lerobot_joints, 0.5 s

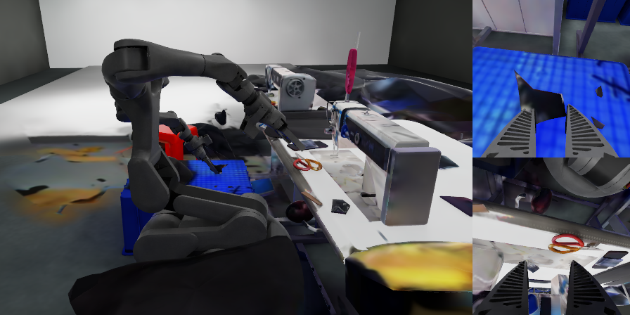R joints 57 -69 -138 -128 -58 32 26, 579 -133 117, 63 33 -70, -48 88 -1, 80. L joints 141 12 -48 -113 -26 38 -24, 162 608 -297, 55 18 -82, 32 -95 0, 57. Camera 518 -1419 529, -11 93 -34, 99 11 0
{"right_j1.pos": 57.4, "right_j2.pos": -68.6, "right_j3.pos": -138.5, "right_j4.pos": -127.5, "right_j5.pos": -57.9, "right_j6.pos": 32.2, "right_j7.pos": 26.3, "right_grip.pos": 66, "left_j1.pos": 141.3, "left_j2.pos": 12.0, "left_j3.pos": -48.4, "left_j4.pos": -112.6, "left_j5.pos": -26.4, "left_j6.pos": 38.1, "left_j7.pos": -24.2, "left_grip.pos": 47}

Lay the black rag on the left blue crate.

{"right_j1.pos": 57.8, "right_j2.pos": -68.4, "right_j3.pos": -139.2, "right_j4.pos": -127.5, "right_j5.pos": -57.7, "right_j6.pos": 31.9, "right_j7.pos": 26.1, "right_grip.pos": 68, "left_j1.pos": 141.2, "left_j2.pos": 12.1, "left_j3.pos": -48.2, "left_j4.pos": -112.4, "left_j5.pos": -26.0, "left_j6.pos": 37.7, "left_j7.pos": -24.2, "left_grip.pos": 42}
